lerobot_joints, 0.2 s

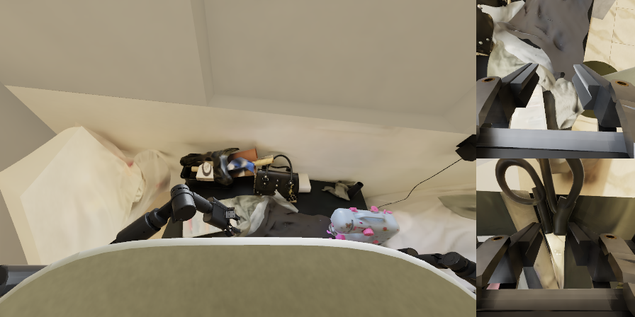R joints -78 28 14 -47 127 20 52, 266 -721 19, 14 -2 -99, -98 13 -14, 33. L joints -98 -96 146 -98 -20 80 31, 379 4 239, 0 -53 -85, -100 -1 0, 44. Torso joints 464. Base. Camera 118 1 982, 66 0 -75, 0 -100 0
{"right_j1.pos": -78.4, "right_j2.pos": 28.5, "right_j3.pos": 13.7, "right_j4.pos": -47.0, "right_j5.pos": 127.5, "right_j6.pos": 19.7, "right_j7.pos": 51.5, "right_grip.pos": 43, "left_j1.pos": -98.2, "left_j2.pos": -95.5, "left_j3.pos": 146.4, "left_j4.pos": -98.5, "left_j5.pos": -20.4, "left_j6.pos": 80.1, "left_j7.pos": 30.7, "left_grip.pos": 57, "t1.pos": 463.6, "forward.pos": 0.0, "left.pos": 0.0, "turn_left.pos": 0.0}

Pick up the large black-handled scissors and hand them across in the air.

{"right_j1.pos": -78.4, "right_j2.pos": 28.5, "right_j3.pos": 13.7, "right_j4.pos": -47.0, "right_j5.pos": 127.5, "right_j6.pos": 19.7, "right_j7.pos": 51.5, "right_grip.pos": 50, "left_j1.pos": -98.2, "left_j2.pos": -95.5, "left_j3.pos": 146.4, "left_j4.pos": -98.5, "left_j5.pos": -20.4, "left_j6.pos": 80.1, "left_j7.pos": 30.7, "left_grip.pos": 57, "t1.pos": 463.6, "forward.pos": 0.0, "left.pos": 0.0, "turn_left.pos": 0.0}
